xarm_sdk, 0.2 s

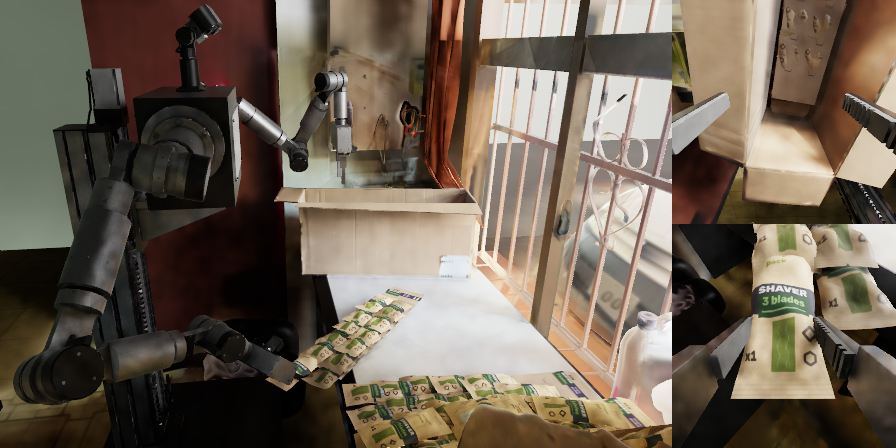R 187 -222 24, 51 49 -71, 70 -72 0, 47. L 397 405 312, 1 -1 -100, -1 -100 1, 92. Camera 167 -1147 717, 13 93 -34, 99 -14 0
right.set_servo_cartesian([187.1, -222.0, 23.9, -180.0, -44.8, 44.0])
right.set_gripper_position(437)
left.set_servo_cartesian([397.2, 404.7, 311.8, 179.2, -0.7, -0.4])
left.set_gripper_position(850)

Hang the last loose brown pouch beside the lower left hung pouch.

right.set_servo_cartesian([202.6, -209.7, 27.0, -180.0, -44.1, 45.5])
right.set_gripper_position(373)
left.set_servo_cartesian([397.2, 404.7, 311.8, 179.1, -0.7, -0.4])
